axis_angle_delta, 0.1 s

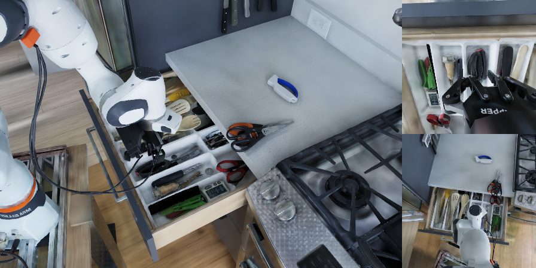R 364 127 -87, -7 -3 -100, -28 96 -1, 44. Camera 376 -559 798, 14 64 -75, 98 -21 0

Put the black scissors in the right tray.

position: 2.2 -0.6 5.8; rotation: 0.95 -0.09 -0.31 1.0; gripper: 4.0
